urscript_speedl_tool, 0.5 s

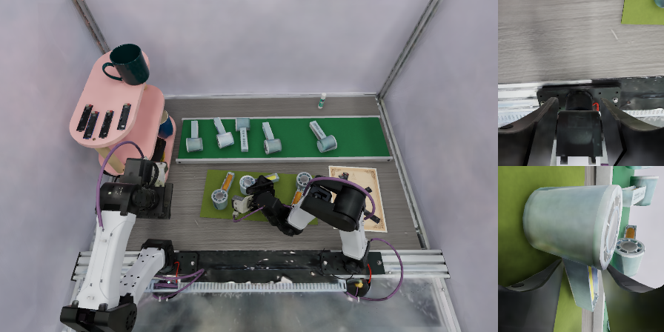R 25 933 453, -45 39 81, 2 -90 44, 42. L -282 780 283, 2 94 34, 100 0 -5, 46. Camera 966, -2 87 49, 100 2 0

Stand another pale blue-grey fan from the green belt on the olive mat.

speedl(in_tool([0.000, -0.007, -0.029, -0.01, -0.02, -0.01]), a=5) # right
rq_move(129) # right
speedl(in_tool([0.000, 0.000, 0.000, 0.00, 0.00, 0.00]), a=5) # left
rq_move(122) # left
